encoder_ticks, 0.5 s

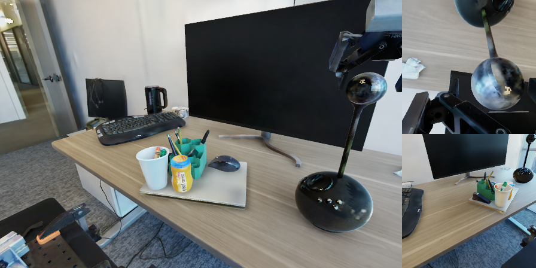R joints -31 39 5 -72 18 129 -52, 754 -326 313, 42 13 -90, -27 96 1, 86. Camera 258 -328 383, 70 61 -37, 64 -77 -3
1691,2494,2110,1231,2253,3515,1452,86

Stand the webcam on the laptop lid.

1698,2488,2108,1208,2247,3537,1457,82
